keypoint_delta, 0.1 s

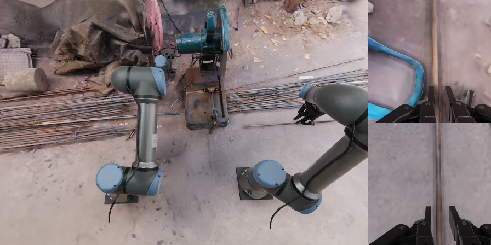R 665 1074 564, -40 92 -1, -2 0 100, 24. L -103 1175 1013, 9 87 49, 98 0 -17, 15. Camera 1200, 0 89 46, 100 -1 0

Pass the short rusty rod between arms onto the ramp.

R500500500500500496500501505 L501500501486500502516500497
